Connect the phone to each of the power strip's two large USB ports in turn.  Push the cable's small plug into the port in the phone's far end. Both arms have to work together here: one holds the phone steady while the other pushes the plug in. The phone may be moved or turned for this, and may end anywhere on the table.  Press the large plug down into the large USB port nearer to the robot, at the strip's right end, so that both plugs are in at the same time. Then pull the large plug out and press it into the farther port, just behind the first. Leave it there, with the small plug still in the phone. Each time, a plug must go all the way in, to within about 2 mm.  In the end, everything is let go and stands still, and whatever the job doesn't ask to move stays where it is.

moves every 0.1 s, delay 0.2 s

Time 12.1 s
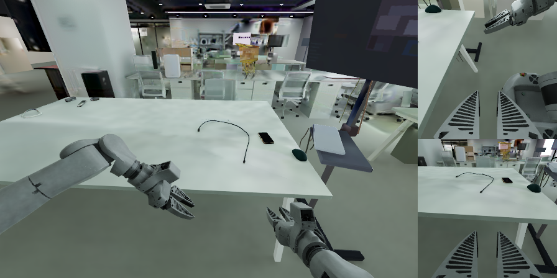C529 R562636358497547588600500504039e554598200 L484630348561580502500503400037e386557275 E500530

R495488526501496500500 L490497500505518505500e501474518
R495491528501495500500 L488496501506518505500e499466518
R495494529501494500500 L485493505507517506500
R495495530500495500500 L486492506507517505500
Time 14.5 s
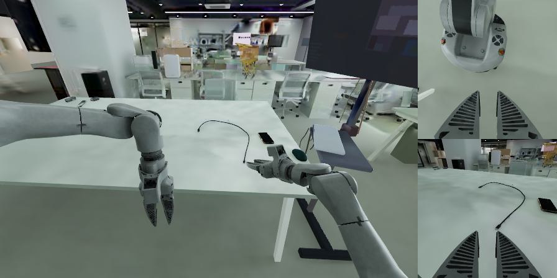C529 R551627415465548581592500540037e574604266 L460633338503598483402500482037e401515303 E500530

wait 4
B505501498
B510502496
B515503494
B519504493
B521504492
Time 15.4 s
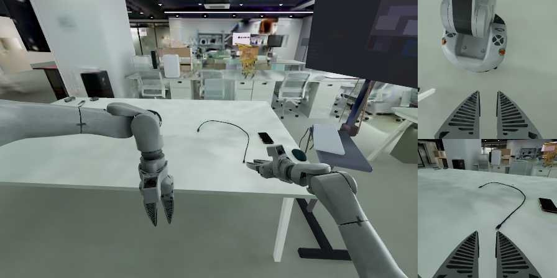C529 R551627415465548581592500540037e574604266 L460633338503598483402500482037e402515304 E500530

B522505492
B522505492
B522505492
B522506492
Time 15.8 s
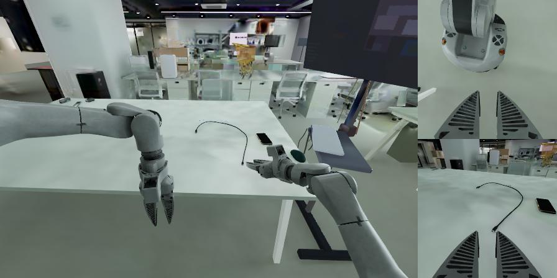C530 R552625418466548581592500539037e574602268 L460631342503598483401500483037e401513308 E500530

B522506493
B522506493
B522506493
B522505492
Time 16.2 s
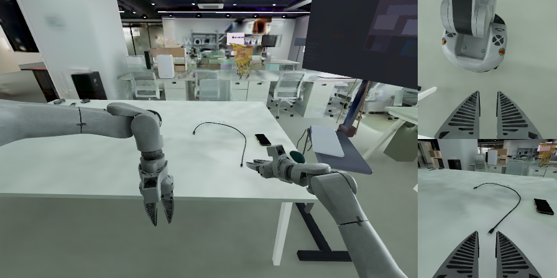C531 R552634415465548581592500540037e576611265 L462640338503598483402500482037e403522304 E500530

B522505492
B522505492
B522505492
B522506493
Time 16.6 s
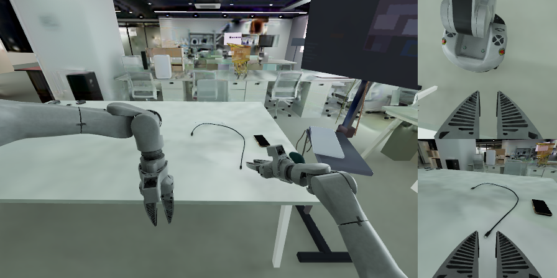C531 R553630414466548581592500539037e575607265 L462635338503598483401500483037e403517304 E500530

B522506493
B522506492
B522506492
B522505492
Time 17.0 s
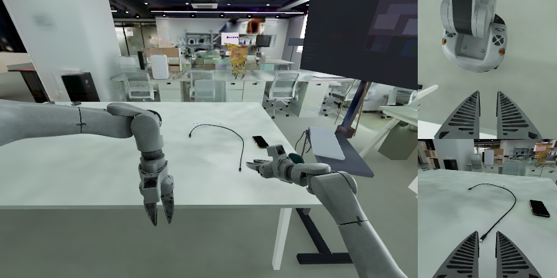C529 R555626417465548581592500539037e577603268 L464632341503598483401500483037e405513307 E500530

B521505492
B521505493
B521506493
B522506492
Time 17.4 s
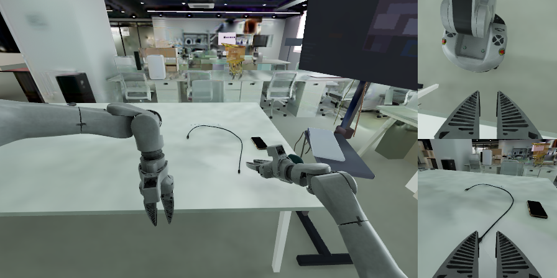C530 R552627415465548581592500540037e575604266 L461633339503598483402500482037e402515305 E500530

B522506492
B522506492
B522506493
B522506493
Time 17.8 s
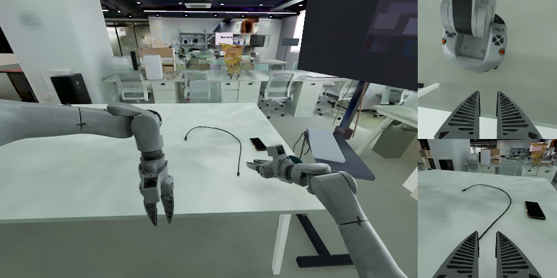C530 R554628416465548581592500540037e577605267 L463633340503598483402500482037e405515306 E500530

B522506493
B522505492
B522505492
B522505492
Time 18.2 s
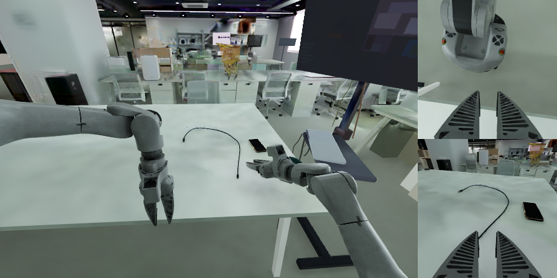C530 R554628414465548581592500539037e576605265 L462634338503598483401500483037e404516304 E500530

B522506492
B522506493
B522506493
B522506492
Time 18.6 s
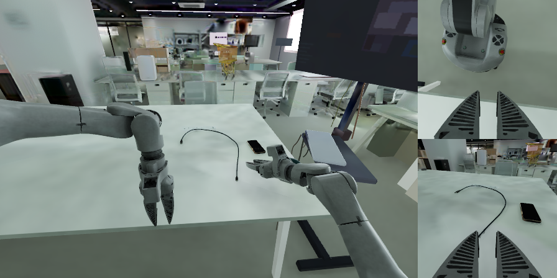C530 R550628416465548581592500540037e574605267 L460634339503598483402500482037e401516305 E500530

B522506492
B521506492
B521506492
B521506493
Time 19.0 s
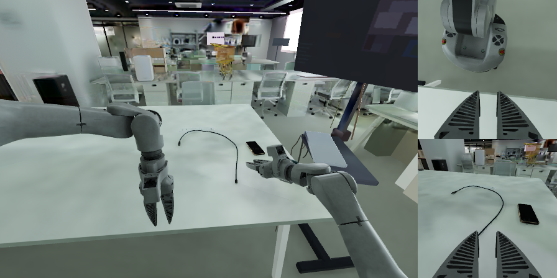C530 R555632418465548581592500540037e578609268 L464638341503598483402500483037e405520307 E500530

B522505493
B522505492
B522505492
B522506492
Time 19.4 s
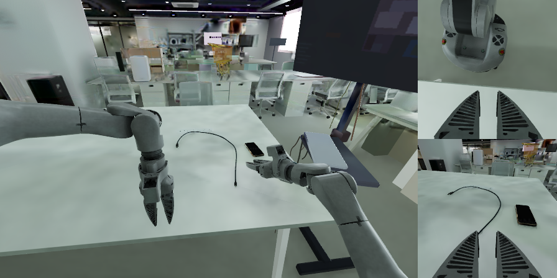C530 R555629415465548581592500540037e578606266 L464635339503598483402500482037e405517305 E500530

B522506492
B522506493
B522506493
B522506492
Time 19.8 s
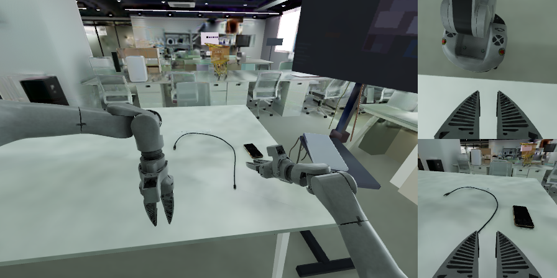C530 R549631415466548581592500538037e570607266 L457636340503598483401500484037e398518307 E500530

B521506492
B521506492
B521506492
B521506493
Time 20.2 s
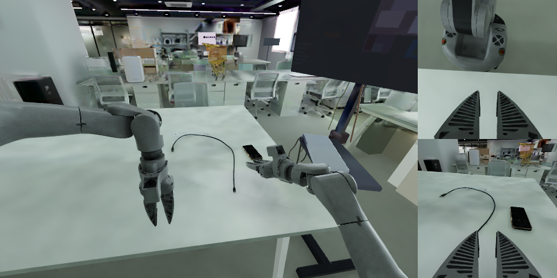C530 R551627415465548581592500540037e575604266 L460633339503598483402500482037e402515304 E500530

B522506493
B522506492
B522506492
B522506492
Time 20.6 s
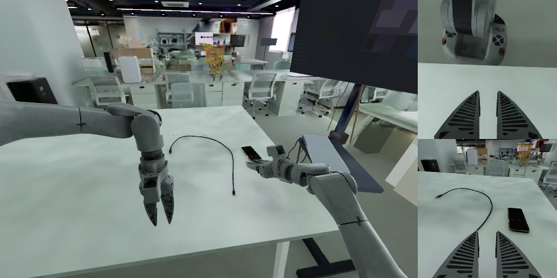C531 R551625412466548581592500539037e572601263 L459630337503598483401500484037e400512304 E500530

B522506492
B522506493
B522505493
B521505493
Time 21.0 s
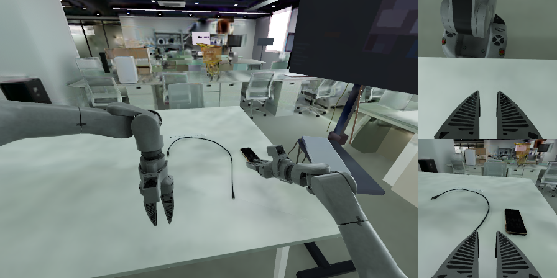C530 R550629421465548581592500540037e573606272 L459635344503598483402500482037e401516310 E500530

B521505492
B521505492
B522505492
B522505492
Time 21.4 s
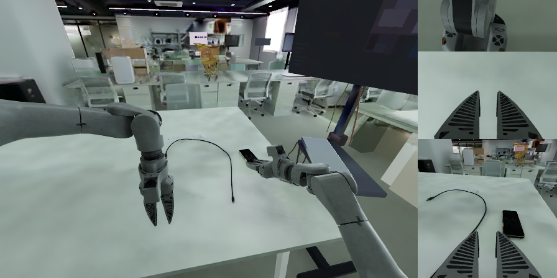C530 R551630418465548581592500539037e573606268 L459635342503598483402500483037e401517308 E500530

B522505492
B522505492
B522505493
B522504493
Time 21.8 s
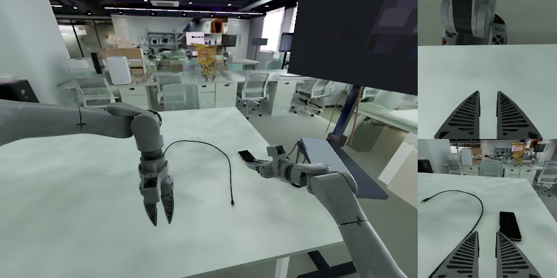C530 R551627414465548581592500540037e575603265 L461632337503598483402500482037e402514303 E500530

B522504492
B522504492
B522504492
B522504492
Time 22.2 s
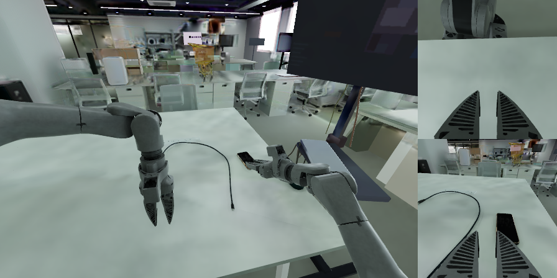C530 R553629418465548581592500540037e576606269 L462635341503598483402500482037e404517307 E500530

B522503493
B522503493
B522503493
B522503492
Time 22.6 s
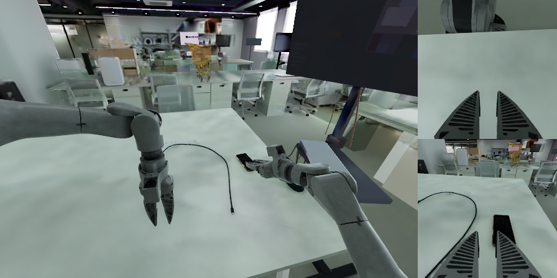C531 R550635418465548581592500540037e574611269 L460640342503598483402500482037e401522308 E500530

B523503492
B523504492
B523504492
B523504493
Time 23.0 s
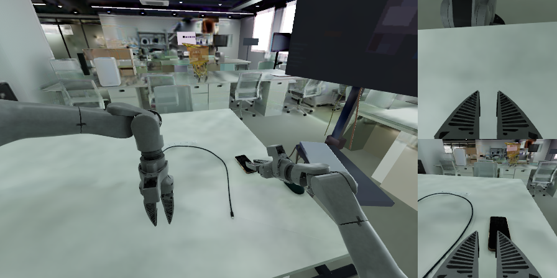C530 R549630414465548581592500540037e572607265 L458636338503598483402500483037e399518304 E500530

B522503493
B522503492
B522503492
B522503492
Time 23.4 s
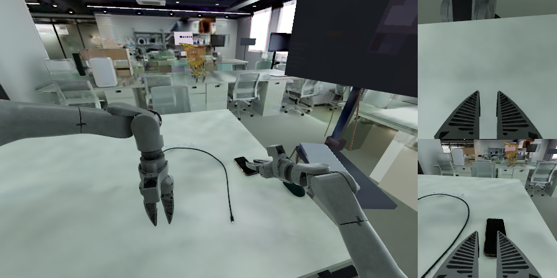C530 R557633415465548581592500540037e580610266 L466639338503598483402500482037e408520304 E500530

B517502495
B513502497
B508501499
hold
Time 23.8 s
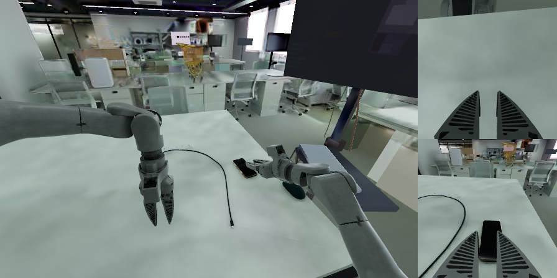C530 R551629415466548581592500539037e573606265 L460635339503598483401500483037e401517305 E500530

hold
hold
hold
R499510509495501498535
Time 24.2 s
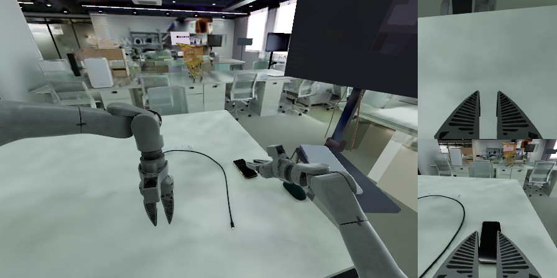C530 R552628415465548581592500540037e576605266 L462634338503598483402500482037e403515304 E500530

R499520519490502496535
R502522525487503494540
R502520527487503494540
R503508518493502496528
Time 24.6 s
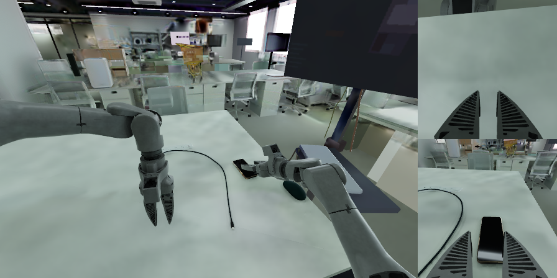C530 R551635418468557576592501539073e575602273 L462634338503598483402500482037e403515304 E500530

R503497508499501499511
R502498501
R502501500
hold
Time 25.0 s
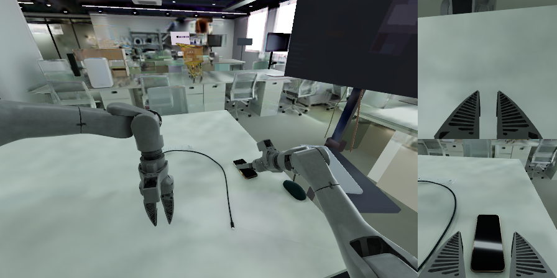C530 R551638424471564571593500538106e572596284 L462634338503598483402500482037e403515304 E500530

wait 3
R500506505497500499500
R498512510494500498500
R495511512494500498500
R495509512495500498500
R495508510497500498500
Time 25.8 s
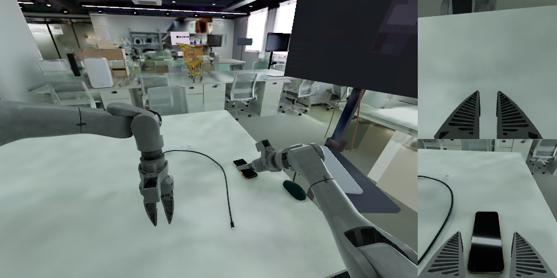C530 R551642426473568568593500537106e571594288 L462634338503598483402500482037e403515304 E500530

R496506509
R496504507
R496503506
R497502505
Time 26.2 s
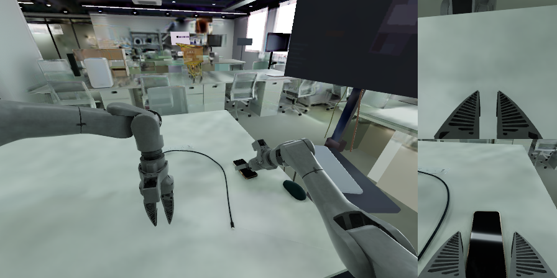C530 R550646430474571565593500537106e569590293 L462634338503598483402500482037e403515304 E500530

R498502504
R498501503
R498500502
R499499501
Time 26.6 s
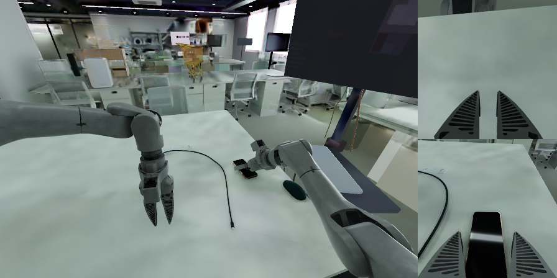C530 R550647431474571565593500537106e568589294 L462634338503598483402500482037e403515304 E500530

hold
hold
R499499500501500500460
R499499501501500500460
R500500500500500500460
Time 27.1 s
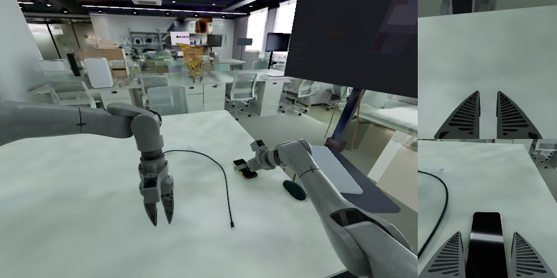C530 R549647432474571566593500537088e568589295 L462634338503598483402500482037e403515304 E500530

R500500500500500500460
R500500499500500500460
R500500499500500500460
hold
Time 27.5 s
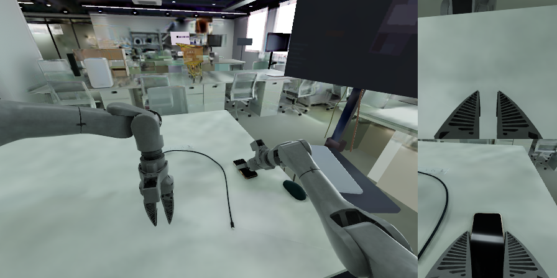C530 R549647432474571566593500537072e568589294 L462634338503598483402500482037e403515304 E500530

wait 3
R500484500
R500469500
R501463491500496500490
R502465480500492501490 Le507484502
R505481465500488500490 Le509480503
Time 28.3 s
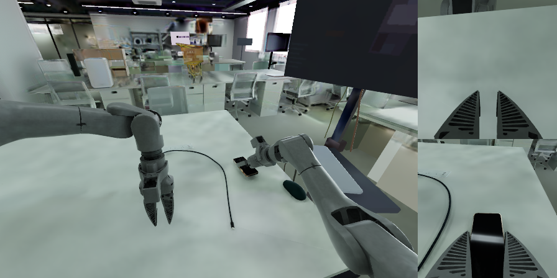C530 R549638430473571565592500539072e571589294 L462634338503598483402500482037e404514304 E500530

R507496454500485499490 L502494506
R508505448500483499490
R508504449500483499490 L497503496
R509503450500483499490 L498502498e512480503
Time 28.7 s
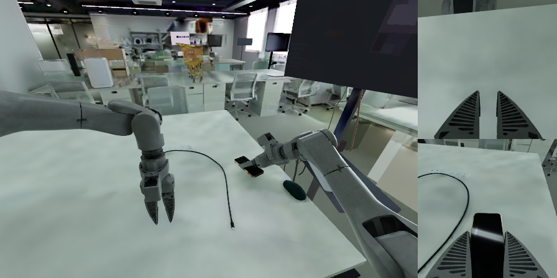C530 R549633416462571559584500554072e584590288 L462633339504599483402501482037e405511305 E500530

R509502450500483500490 Le514476503
R508502449500483500490 L501493507
R508503449500483499490
R507503449500483499490 L497502497
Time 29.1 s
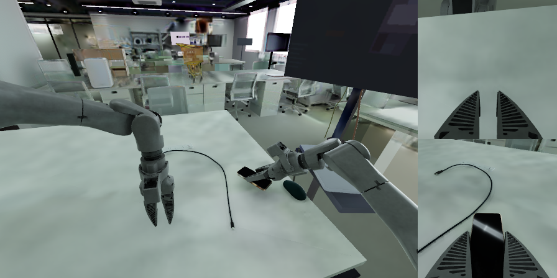C530 R552634393447571547566500575072e602590274 L462633339503599483402500483037e408507306 E500530

R506502449500483500490 L498502497e513482503
R505502448500482500490 Le515480503
R505503447500482500490e529479474 L501495506
R505502448500482500490e529475476
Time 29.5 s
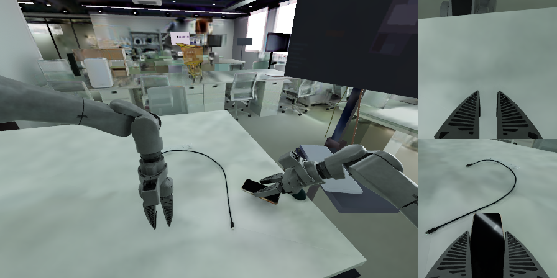C530 R554634376438571535549500587072e612587264 L462634337503598482402500482037e410505306 E500530

R509503449500483499490 L497502498
R508503449500483499490 L498502498e511487502
R506503448499483500490e519476482 Le512486502
R503514465499489500490e514482489 L521498507503501501500
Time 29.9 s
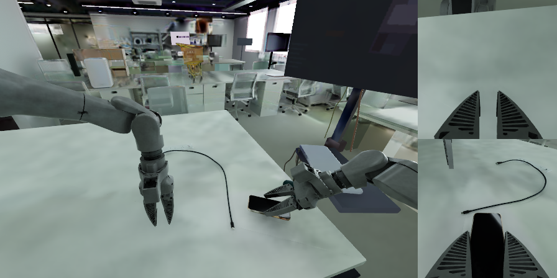C530 R556634353432571516522499597072e621579255 L461634337503598482402500482037e413502307 E500530

R505525482500494499490 L539502506504502501500
R502521494 L548505503504502501500
R500515499 L548506502503502501500
R499511501e502497501 L548507503503503501500
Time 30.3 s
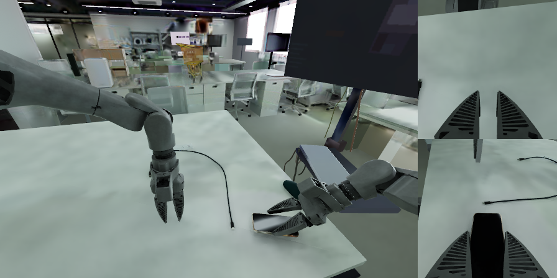C530 R557642343430571508512500599072e625575251 L475633341502599487401500484037e421499310 E500530

R498508502e503494502 L547507505504502501500
R501502504 L547508505504502501500
R500501503 L546508506504502501500
R499501502 L546508506504502502500
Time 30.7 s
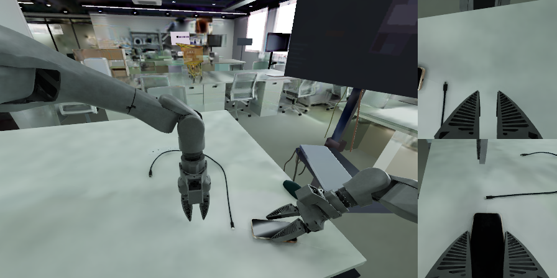C530 R557646342430571508511500599072e624575251 L493634343502600492401501487037e433499314 E500530

R499501502 L546507506504502502500
R499501501e503495501 L546508506504502502500
R500502501e503494501 L546508506504502502500
R502502500 L526507504503502501500
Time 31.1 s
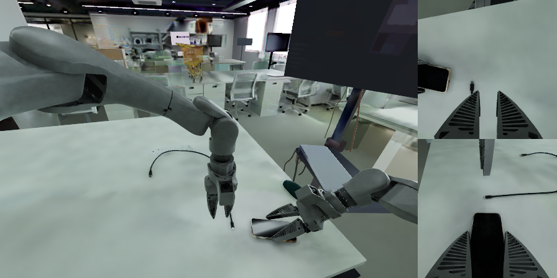C530 R557647343430571508511500599072e624575251 L513634346501600497400501490037e448501317 E500530

R502502500 L505507501
R501501500 L496505503
L496505503e507496498
R501502500 L496504504e507496498
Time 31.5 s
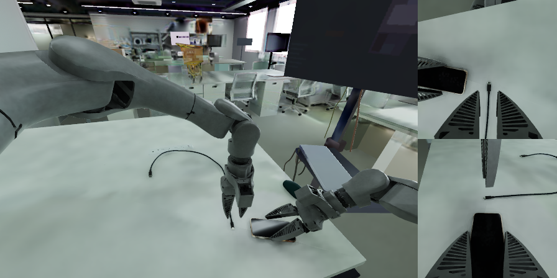C530 R556647343430571508511499599072e625574252 L523635346501600499400501492037e457504318 E500530

R501502500 L497503503
R501501500 L498502502
R501501499 L498501501
R501502499
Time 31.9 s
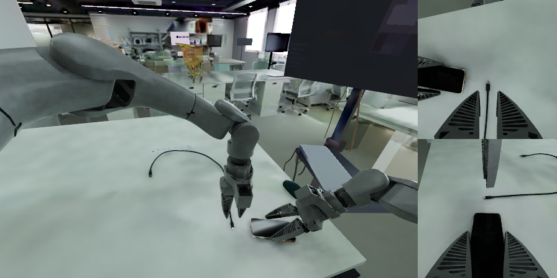C530 R556647343430571508511499599072e625574252 L522636347500600500400500492037e458503317 E500530

hold
hold
hold
hold
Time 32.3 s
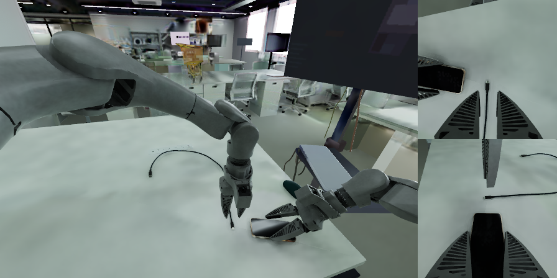C530 R556647343430571508511499599072e625574252 L522636347500600500400500492037e459504317 E500530

L501511500
L502522501499502500500
L502524501
L502521499
L500517499
L499514500
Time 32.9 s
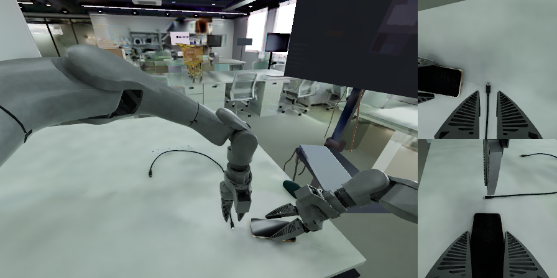C530 R556647343430571508511499599072e625574252 L523643347500600500400500493037e461507318 E500530

L500511501e507504500
L500509501e507503499
L501504500
L500503500
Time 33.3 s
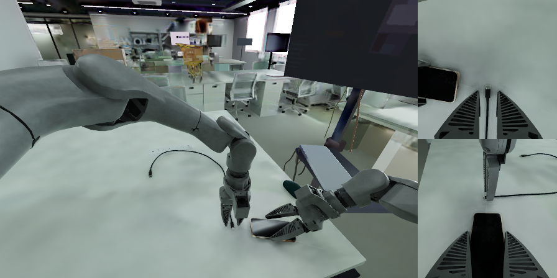C530 R556647343430571508511499599072e625574252 L523649347500600500400500494037e463510319 E500530

L500503500
L500504500
L500504500
L499504501
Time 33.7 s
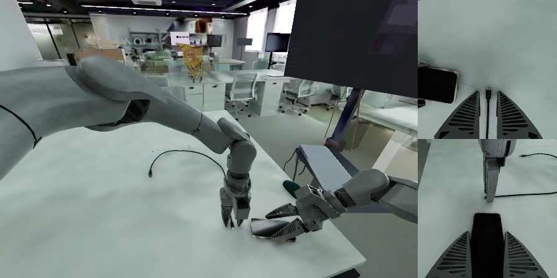C530 R556647343430571508511499599072e625574252 L523650347500600499400500494037e464511319 E500530

L499503501
L499503501
L500503501
L500503501
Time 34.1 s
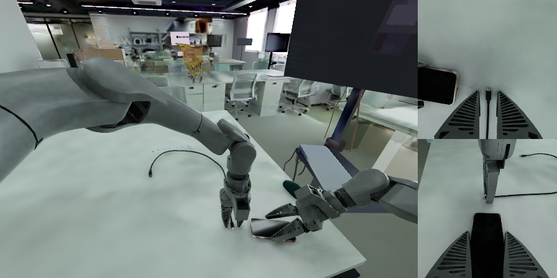C530 R556647343430571508511499599072e625574252 L523650347500600499400500494037e464511319 E500530

L499502501
L499502501
L499502501
L499502501
L499502501
L499502501
L499502501
L499502501
L499502501
L499502501
L499502501
L499503501
L499503501
L499504501
L499504501
L499504501
L499504501
L499504501
L499504501
L499504501
L499504501
L499504501
L499504501
L499504501
L499504501
L499504501
L499504501
L499504501
L499502501
L499500501
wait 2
L500501501501501501470
L499501501501501501470
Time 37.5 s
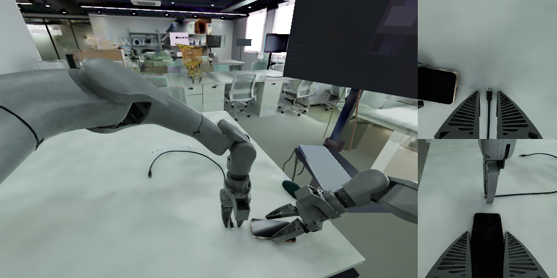C530 R557647343430571509511499599072e625574252 L523651347500600500400500494037e464511319 E500530

L499501501500501500489
hold
hold
hold
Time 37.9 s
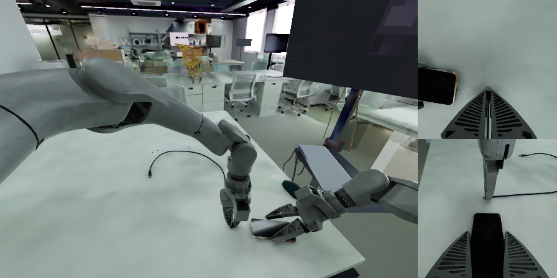C530 R557647343430571508511499599072e625574252 L523651347500600500400500495009e464511319 E500530

hold
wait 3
L500494500500498500500
L501487500500497500500
L503489499500489500500
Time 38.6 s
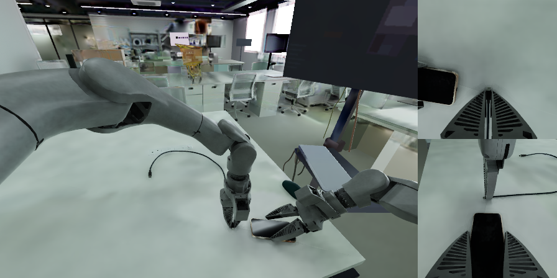C530 R557647343430571508511499599072e625574252 L523650348500600500400500494010e464511319 E500530

L504496499500483500500
L503499499500481500500
L503500498500480500500
L503500497500480500500
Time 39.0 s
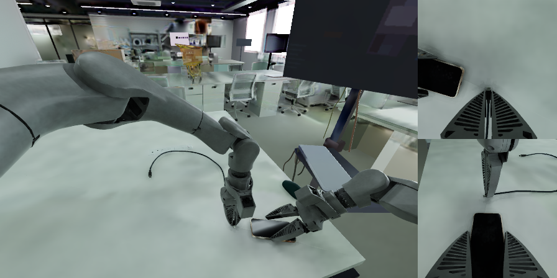C530 R557647343430571508511499599072e625574252 L524647348500600500402500478010e463509318 E500530

L503501497499481500500
L504501497499481500500
L505501497500480500500
L505501496500481500500
